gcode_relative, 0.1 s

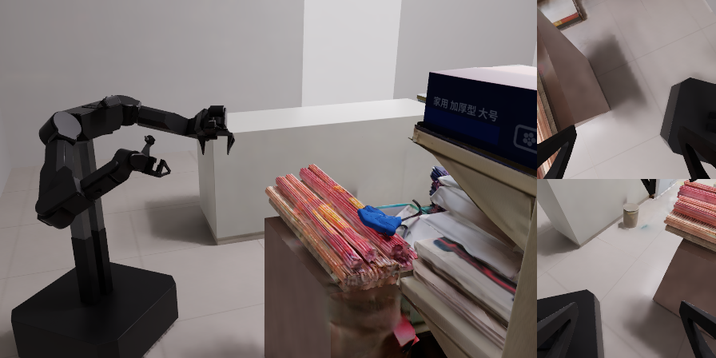R 513 -140 -96, 17 85 -50, 98 -21 -1, 99. L 650 73 -73, 17 -51 -84, -96 -27 -3, 99. Base. Camera 1550 -1656 516, -34 88 -34, 93 36 0

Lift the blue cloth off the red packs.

T1 G91 G1 X-1.1 Y0.8 Z1.1 A-0.2 B0.3 C0.6 S99.0
T2 G91 G1 X-0.1 Y6.4 Z-8.5 A2.2 B0.5 C0.4 S99.2
